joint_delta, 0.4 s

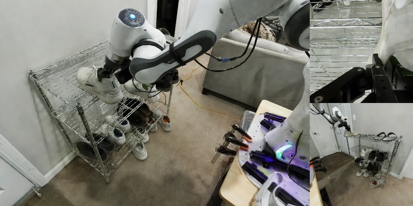R joints 46 37 -25 -93 -8 156 38, 748 298 223, 54 -7 -84, 4 100 -6, 11. Camera 220 673 661, 42 -58 -70, -79 -61 4

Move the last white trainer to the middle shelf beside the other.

R507463495500496465491489
